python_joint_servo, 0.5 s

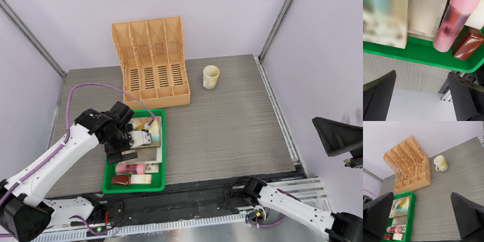R joints 47 36 111 -79 44 35, 87 -359 479, 100 6 -5, 2 -85 -52, 89. L joints -35 83 72 -75 -1 46, 204 196 148, 6 -2 -100, -99 -15 -6, 75. Camera -49 -38 826, 46 -3 -89, -10 -99 -2
right.servo_j([0.815, 0.624, 1.931, -1.387, 0.761, 0.609])
right.gripper.move(0.089)
left.servo_j([-0.616, 1.442, 1.249, -1.315, -0.020, 0.807])
left.gripper.move(0.075)

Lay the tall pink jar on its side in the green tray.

left.servo_j([-0.079, 1.520, 1.518, -1.510, 0.149, 1.197])
left.gripper.move(0.089)
